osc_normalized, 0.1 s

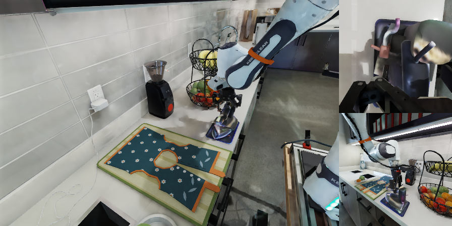R 412 -249 121, -6 -19 -98, -100 0 6, 75. Camera 301 537 603, 43 -72 -54, -88 -47 -7

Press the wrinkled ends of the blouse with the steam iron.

[0.000, 0.000, 0.000, 0.000, 0.000, 0.000, -0.71]
